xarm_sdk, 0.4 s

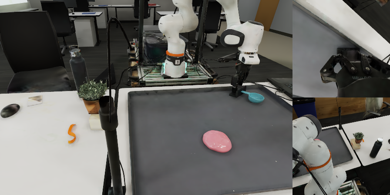R 308 284 36, 0 0 -100, -55 84 0, 55. Camera 1132 -304 507, -85 8 -52, 9 100 0
arm.set_servo_cartesian([307.8, 283.7, 35.5, -180.0, 0.2, -146.9])
arm.set_gripper_position(534)

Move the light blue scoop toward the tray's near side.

arm.set_servo_cartesian([306.9, 281.8, 46.7, -179.9, 0.1, -147.5])
arm.set_gripper_position(151)
